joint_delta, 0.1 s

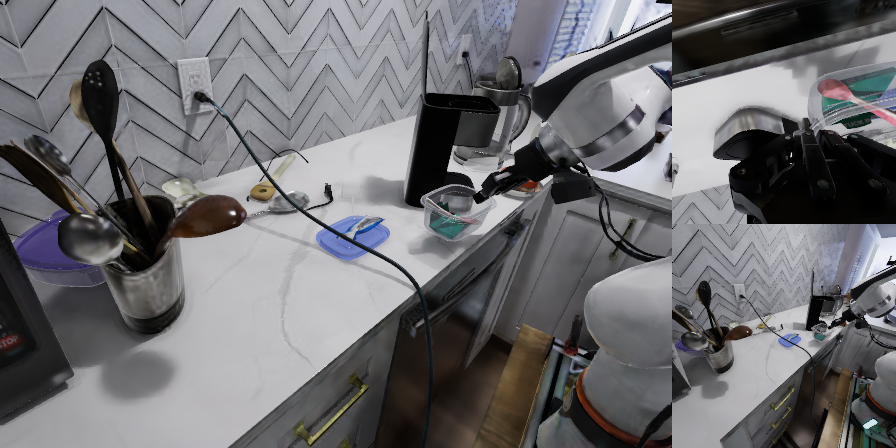R joints -38 -36 -12 -165 43 150 -63, 273 315 95, 2 59 -81, -94 29 18, 7. Camera -510 156 469, 70 47 -53, 59 -81 6

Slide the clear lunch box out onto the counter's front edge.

R593551489506592585474493
